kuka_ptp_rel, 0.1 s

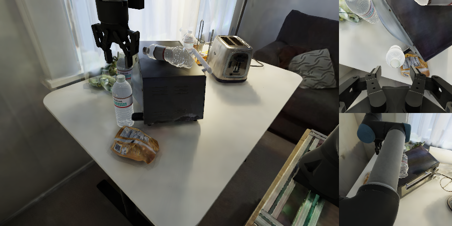R joints -165 -67 78 -101 -90 84, 594 293 249, 0 0 -100, -94 -35 0, 58. Camera 138 570 476, 52 -59 -62, -72 -69 6

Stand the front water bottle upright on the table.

PTP_REL {A1 0.00, A2 0.30, A3 0.80, A4 -1.10, A5 0.00, A6 0.00}
